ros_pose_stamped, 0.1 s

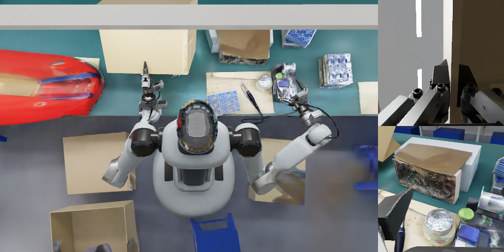R 296 -449 224, 89 37 -26, 39 -92 0, 98. L 368 230 308, 72 0 70, 70 -7 -71, 5. Camera -121 24 1600, 15 0 -99, 0 -100 0
right_pose: {position: {x: 0.2959, y: -0.4493, z: 0.2238}, orientation: {x: -0.777, y: -0.158, z: -0.597, w: 0.120}}
right_gripper: {position: 0.0984}
left_pose: {position: {x: 0.3677, y: 0.2303, z: 0.3079}, orientation: {x: -0.285, y: 0.263, z: -0.675, w: 0.627}}
left_gripper: {position: 0.0048}

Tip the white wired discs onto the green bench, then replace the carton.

left_pose: {position: {x: 0.3615, y: 0.2225, z: 0.3108}, orientation: {x: -0.274, y: 0.258, z: -0.678, w: 0.632}}
left_gripper: {position: 0.0000}
